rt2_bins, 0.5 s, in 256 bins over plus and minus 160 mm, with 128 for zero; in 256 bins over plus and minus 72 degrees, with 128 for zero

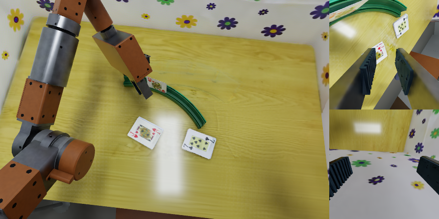R 381 -362 429, 29 1 -96, 96 1 29, 88. L 497 113 130, -48 -40 -78, -59 -51 62, 24. Camera 282 67 664, 29 -1 -96, -1 -100 1

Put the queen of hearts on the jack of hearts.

0 128 128 128 128 128 128 0 144 118 128 139 114 97 185
